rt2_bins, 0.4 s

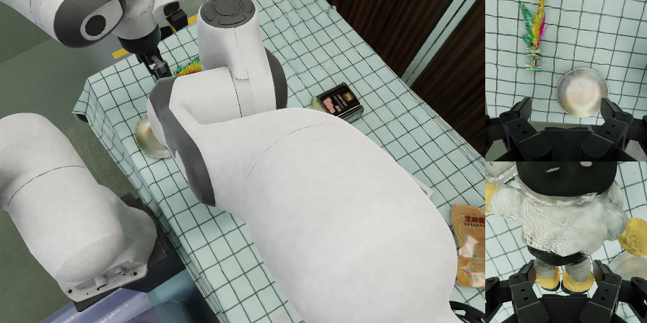R 307 293 139, 0 1 -100, -92 40 0, 66. L 230 475 170, 0 -1 -100, 7 -100 1, 85. Camera 136 -14 832, 20 31 -93, 84 -54 0

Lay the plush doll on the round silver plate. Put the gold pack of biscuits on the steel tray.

0 92 204 126 127 128 134 175 71 185 149 128 129 189 0
